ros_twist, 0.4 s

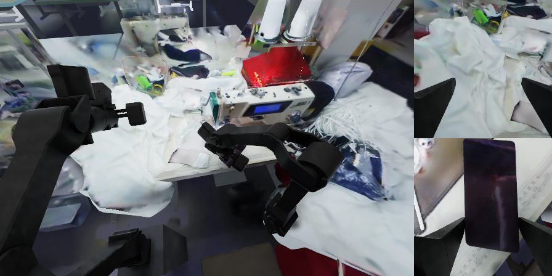R 285 -138 16, 25 -30 -92, -77 -64 0, 64. L 354 224 276, 75 -1 -66, -2 -100 0, 86. Camera -33 17 624, 58 -11 -81, -19 -98 0

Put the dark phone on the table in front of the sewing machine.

right_twist: {linear: {x: 0.004, y: 0.015, z: 0.000}, angular: {x: 0.01, y: 0.00, z: -0.46}}
right_gripper: {position: 0.024}
left_twist: {linear: {x: 0.000, y: 0.000, z: 0.000}, angular: {x: 0.00, y: 0.00, z: 0.00}}
left_gripper: {position: 0.086}
